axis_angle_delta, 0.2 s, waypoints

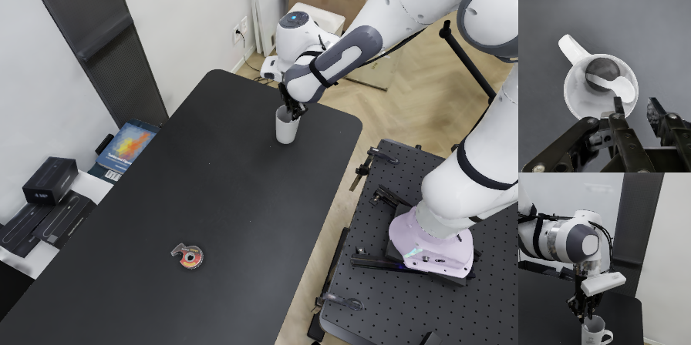R 462 -219 167, -5 -8 -100, -79 61 -1, 29. Camera 281 455 944, 21 -47 -86, -91 -41 0

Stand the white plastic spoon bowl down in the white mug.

position: -0.4 -0.1 -1.2; rotation: 0.90 -0.41 0.15 3.5; gripper: 2.8
